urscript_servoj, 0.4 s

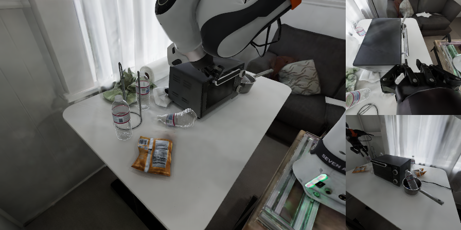R joints 15 2 12 -131 -41 104 -41, 437 46 252, -3 -71 -70, -100 2 1, 36. Camera 135 572 530, 52 -57 -63, -69 -72 7
servoj([0.2598, 0.0271, 0.2046, -2.2937, -0.7069, 1.8224, -0.7102])
rq_move(150)

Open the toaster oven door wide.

servoj([0.2504, 0.0211, 0.1960, -2.3098, -0.7265, 1.8505, -0.7189])
rq_move(151)
